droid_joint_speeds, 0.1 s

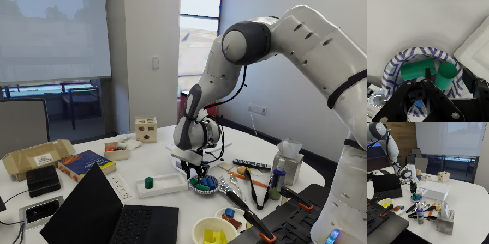R joints 13 51 -11 -112 22 162 55, 575 -13 58, 0 -1 -100, 95 31 -1, 53. Camera -87 588 664, 73 -59 -34, -61 -79 3

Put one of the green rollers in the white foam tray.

[0.00, 0.01, 0.00, 0.00, 0.00, 0.01, 0.00, 0.39]
